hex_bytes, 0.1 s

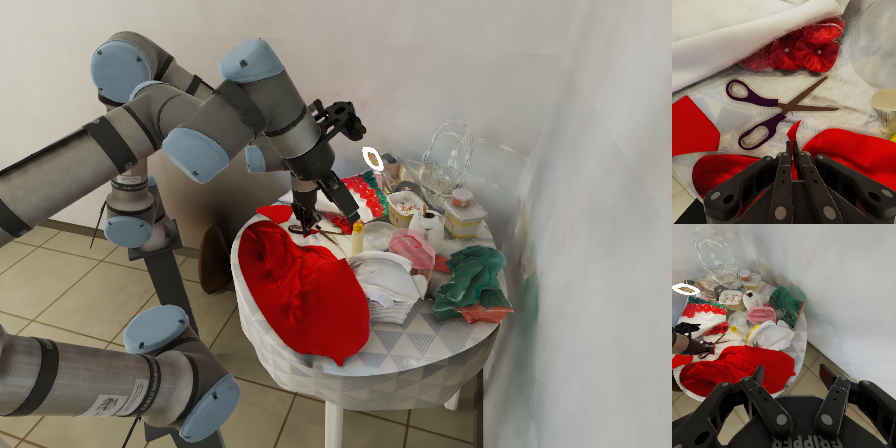R 13 410 610, 41 88 22, 45 1 -89, 87. L -96 778 1027, 0 100 0, 65 0 -76, 7. Camera 820, 0 59 81, 100 0 0

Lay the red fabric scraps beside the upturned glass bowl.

80080080080080080000D7FD7FD805800800800FFF
